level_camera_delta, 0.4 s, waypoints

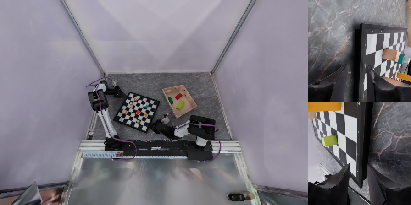R -54 949 305, -59 54 59, 54 82 -21, 26. L -301 953 610, 83 49 28, 55 -82 -18, 26. Camera 982, -2 87 49, 100 3 0

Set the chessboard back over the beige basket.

R492503504499501499499 L514499499500504500499
